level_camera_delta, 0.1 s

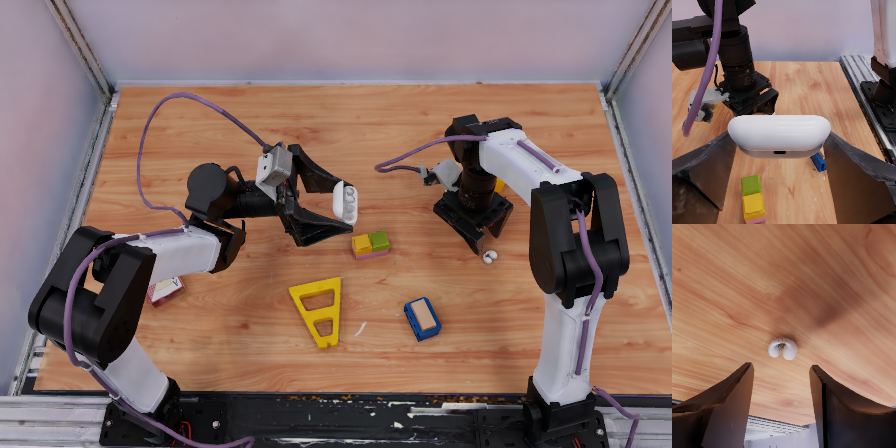R 248 897 487, 6 100 -5, 73 0 68, 48. L -6 708 445, 99 -14 -3, -3 -2 -100, 68. Camera 943, -2 86 50, 100 3 0

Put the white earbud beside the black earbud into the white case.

R510498491494497496501 L500500500500500500459
